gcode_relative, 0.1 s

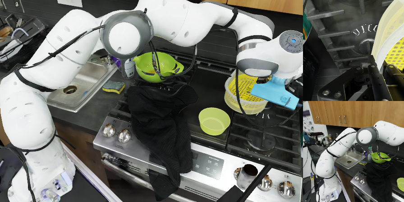R 702 -451 217, 48 5 -87, -10 99 0, 11. Camera -135 -565 816, 56 49 -67, 65 -76 0

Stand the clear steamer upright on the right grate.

G91 G1 X-0.4 Y-8.6 Z-2.6 A-0.1 B0.0 C-0.4 S0.4
